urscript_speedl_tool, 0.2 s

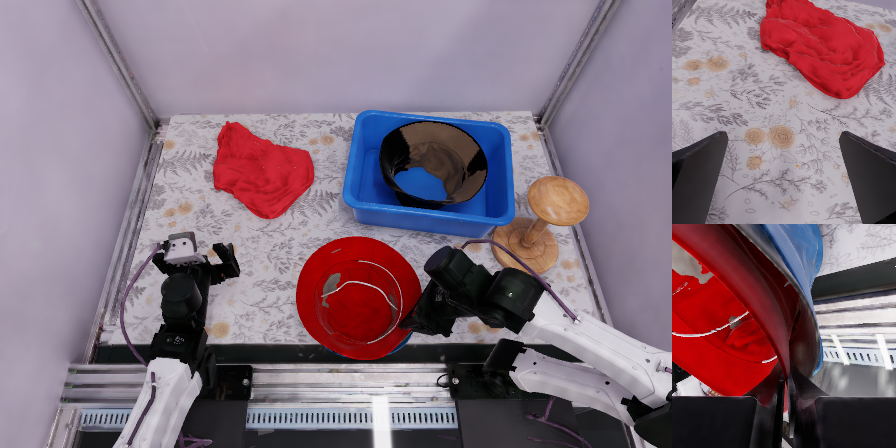R 123 823 272, -44 87 24, 75 50 -43, 1. L -293 848 444, -7 14 99, 98 -15 9, 92. Camera 976, -1 86 51, 100 2 0

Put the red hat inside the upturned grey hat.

speedl(in_tool([0.000, 0.005, 0.004, 0.00, 0.00, 0.00]), a=5) # right
rq_move(255) # right
speedl(in_tool([0.000, 0.000, 0.000, 0.00, 0.00, 0.00]), a=5) # left
rq_move(0) # left
